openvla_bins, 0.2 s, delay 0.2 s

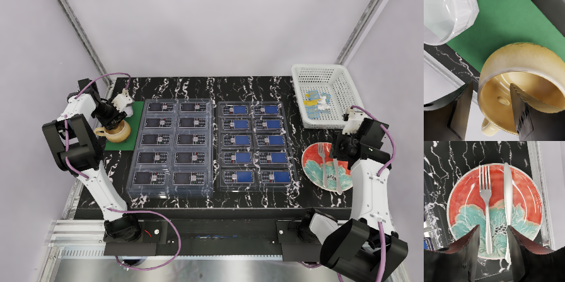R 450 36 789, 23 -18 96, 97 10 -22, 32. L -434 -82 973, 13 12 98, 63 76 -18, 46. Camera 856, -2 -51 -86

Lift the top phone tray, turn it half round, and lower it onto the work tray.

128 128 128 128 128 128 100 128 128 128 128 128 128 141
